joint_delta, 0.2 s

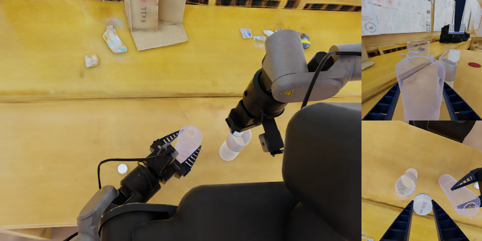R joints -113 -52 89 -115 74 -75 -24, 300 -47 286, 0 0 -100, -34 94 0, 33. L joints 16 41 -30 -111 -15 -26 57, 303 73 190, 68 -73 0, -73 -68 0, 67. Camera 0 206 958, 43 -13 -89, -6 -99 12

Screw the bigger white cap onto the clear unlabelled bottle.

R493513502500496505417467 L526466495489489516527459
